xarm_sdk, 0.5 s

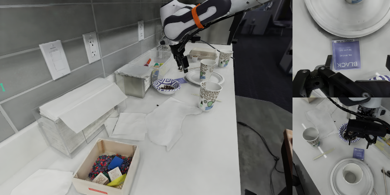R 651 -281 87, -23 -27 -94, -70 72 -3, 89. Camera 402 504 413, 45 -71 -54, -85 -53 -1
arm.set_servo_cartesian([651.0, -281.3, 86.7, -177.9, -20.6, -136.5])
arm.set_gripper_position(850)

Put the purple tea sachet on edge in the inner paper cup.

arm.set_servo_cartesian([673.4, -278.9, 72.6, -180.3, -22.9, -129.8])
arm.set_gripper_position(849)
